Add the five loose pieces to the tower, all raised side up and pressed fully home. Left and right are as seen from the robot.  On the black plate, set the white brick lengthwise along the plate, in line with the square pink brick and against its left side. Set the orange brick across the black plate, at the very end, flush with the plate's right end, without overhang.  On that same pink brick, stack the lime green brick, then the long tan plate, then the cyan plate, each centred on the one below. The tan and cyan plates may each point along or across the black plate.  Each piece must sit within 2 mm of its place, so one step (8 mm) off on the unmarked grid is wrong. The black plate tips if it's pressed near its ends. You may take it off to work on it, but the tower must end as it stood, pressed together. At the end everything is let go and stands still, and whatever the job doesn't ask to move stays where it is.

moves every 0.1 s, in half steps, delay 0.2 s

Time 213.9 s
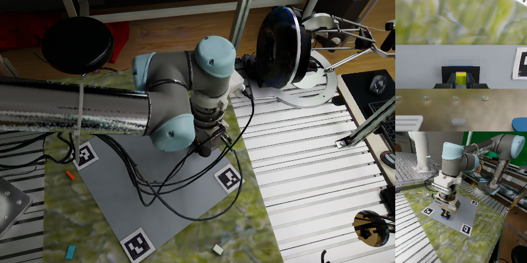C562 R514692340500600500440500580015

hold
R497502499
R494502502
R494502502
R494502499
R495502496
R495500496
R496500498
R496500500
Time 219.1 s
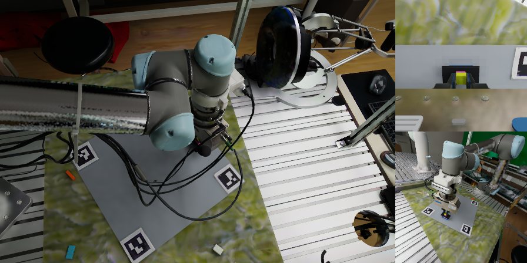C562 R515691340500600500440500580015

R499508498
R499506498
R499504498
R499504498
R499504498
R499504498
hold
R497502499
R494502502
R494502499
R495502496
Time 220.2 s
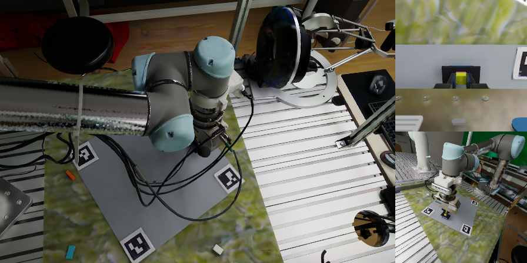C562 R514692340500600500440500580015

R497502495
R496500498
R496500500
R494500502
R494502502
R496502500
R496502498
R495500496
R497500495
R495502496
R496504498
R496506500
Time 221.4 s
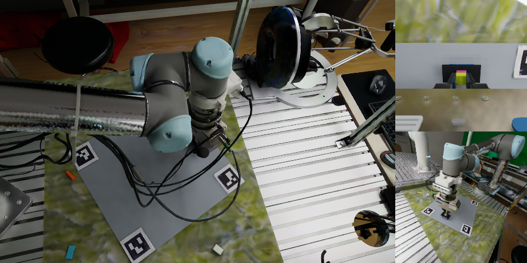C562 R514692339500600500440500580015

R496502500
R496502500
R496502500
hold
hold
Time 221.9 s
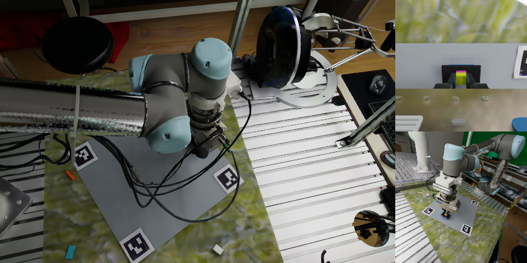C562 R513693339500600500440500580015

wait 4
R503500501
R509500499
R509498499505500504490
R505498497510500508490
R502496496514500510490
R502494496514500510490
R503494498510500508490
R503494498510502508490
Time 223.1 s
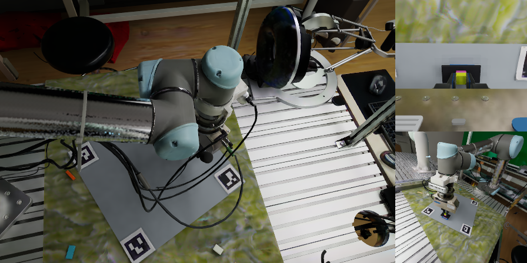C562 R514692339494600507440491579015

R503492498505502504490
R503488498
R492472477486500490490
R483456454475500480490
R485462462479498482490
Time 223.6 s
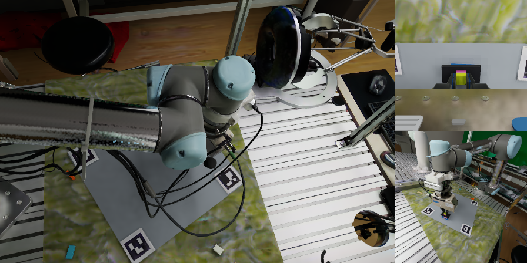C562 R514691338492599509441488580015

R493482485492500491490
R501496502
hold
R501496502
R499496503
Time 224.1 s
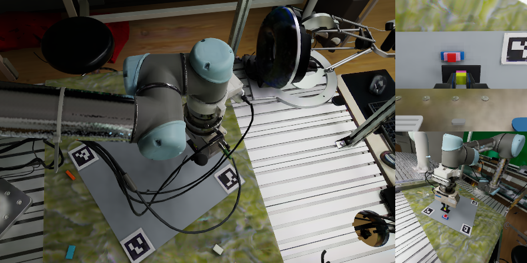C562 R512687333500600500441500580015

R499496503
hold
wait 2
R493526471
R477574415
R466594391
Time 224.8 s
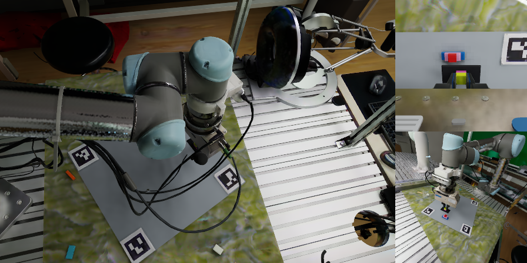C562 R512687332500600500440500580015

R475560428
R492518477
hold
hold
hold
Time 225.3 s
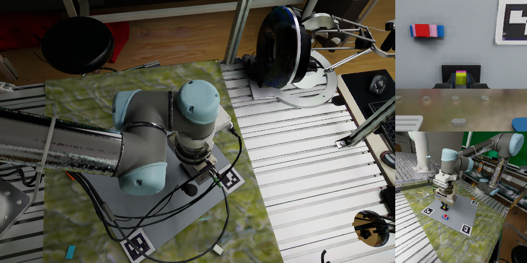C562 R508698319500600500440500580015

R501502497
R501504497
R499506498
R499508498
R498508501
R500506500
R498506501
R500504500
hold
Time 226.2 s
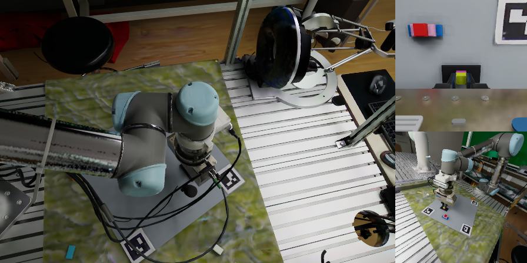C562 R508699319500600500440500580015

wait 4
R500500500499500503514
R500500500499500503511
R500496500500500500508
R500494500
R500484500
R500478500
R473460498500516500495
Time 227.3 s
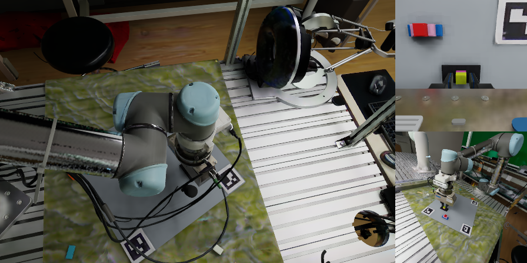C562 R508699319500600500440500580025

R446448497500534500495
R451460498500528500500
R479482497500512500500
hold
hold
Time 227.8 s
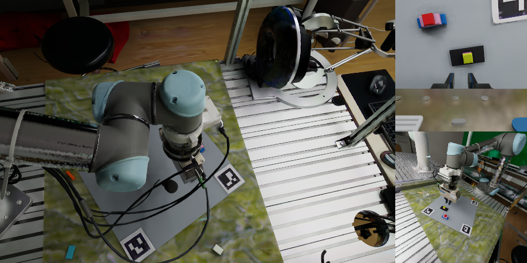C562 R501691319500600500452500588020

R494498499500502500500
R480492499500510500500
R457486496500518500500
R435478494500528500500
R415476493498536501500
R399476491498546501500
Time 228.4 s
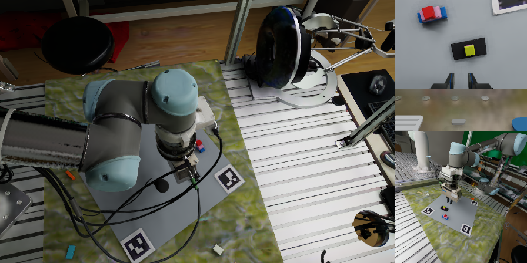C562 R494690318500600500461500592020

R385480491500552500500
R374486493500554500500
R367494492500558500500
R364504492500560500500
R364512492500560500500
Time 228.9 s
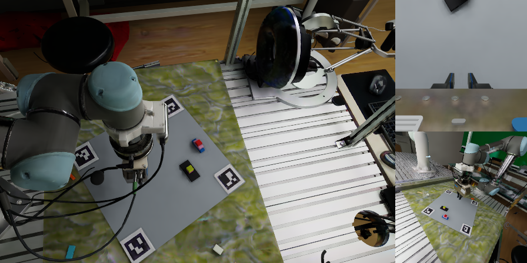C562 R468686316500600500501500600020

R369520491500560500500
R374528493500558500500
R384534493500554500500
R399536494500548500500
R414536496500542500500
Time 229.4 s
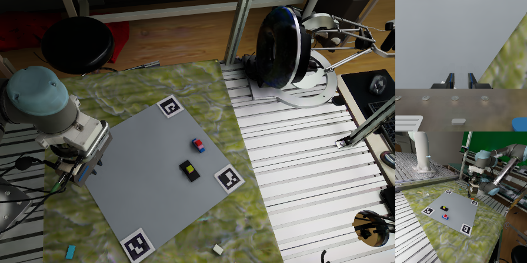C562 R438691315500600500546500589020

R430534495500536500500
R448528497500526500500
R470516498500516500500
R487506499500506500500
R494502499
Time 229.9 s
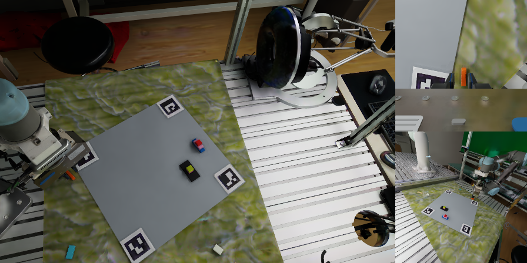C562 R423698314500600500567500574020

hold
hold
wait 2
R500510500
R501528502
R501536502
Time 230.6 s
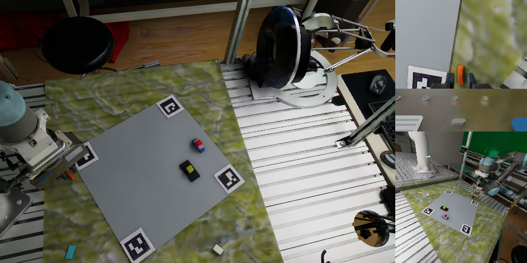C562 R423699314500600500568500574020

R500524500
R500506500
hold
hold
hold
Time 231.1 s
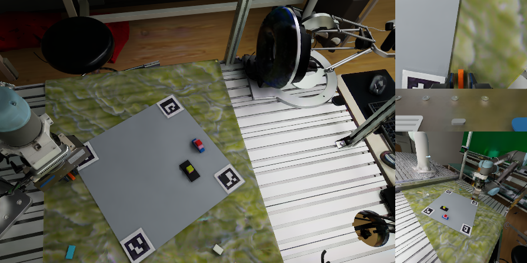C562 R423703314500600500568500574020

R500500500500502500480
R500500500500502500480
R500500500500502500493
R500500500500500500494
R500500500500500500494
R500500500500500500494
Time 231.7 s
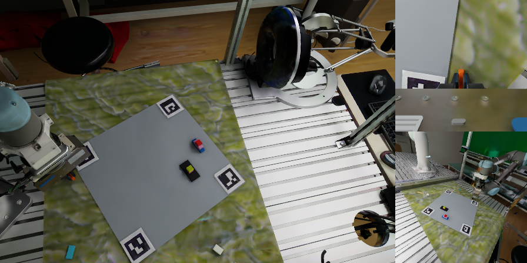C562 R423703314500600500568500573007

R500484500
R500470500
R526456500500482500494
R548454500500466500494
R567454500500454500494
R564454500500454500494
R540472500500472500494
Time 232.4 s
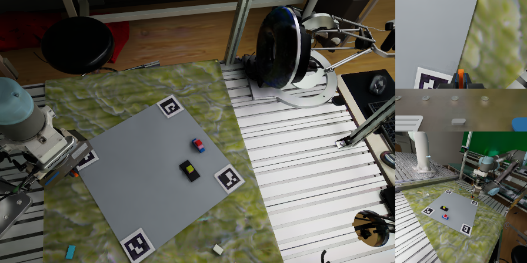C562 R431693314500600500552500586007

R516488499500488500494
hold
hold
R506498501500498500494
R524492501500490500494
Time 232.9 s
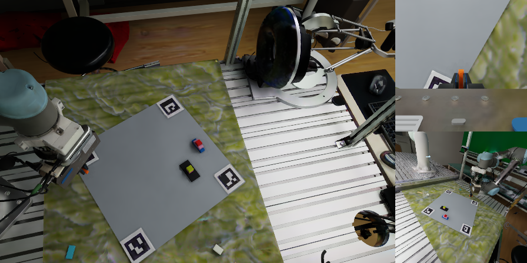C562 R435691314500600500544500590007

R552482500500478500494
R581474500500466500494
R605472501500456500494
R627474502500448500494
R644482503500442500494
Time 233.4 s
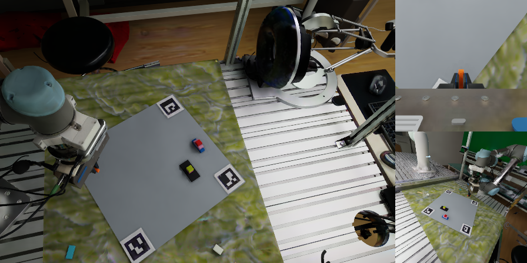C562 R448687314500600500526500597007

R655492501500438500494
R660504502500436500494
R660516502500436500494
R655526501500440500494
R643536501500444500494
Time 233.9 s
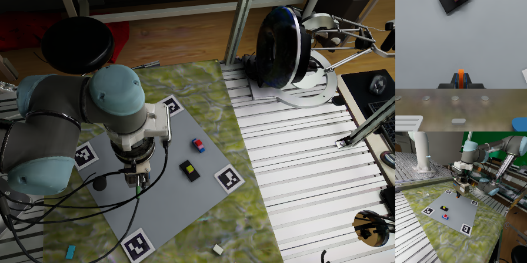C562 R483685313500600499478500598007

R627540502503450501494
R605540501501458502494
R579534502500468500494
R547522499499480498494
R520510501500490500494
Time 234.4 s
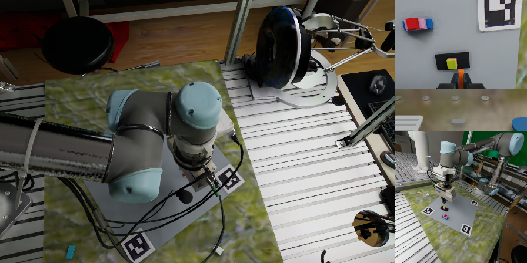C562 R510693313499600500444500583007

R505502504
R502502503
hold
hold
hold
